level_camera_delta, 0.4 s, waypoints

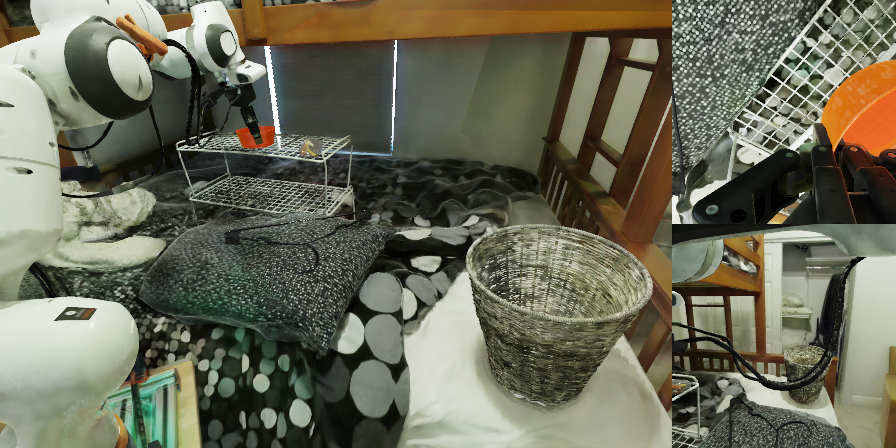R -241 253 990, 15 97 19, -29 -14 95, 4. Camera 629, -2 48 88, 100 5 0

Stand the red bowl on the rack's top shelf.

R508516552506496499496
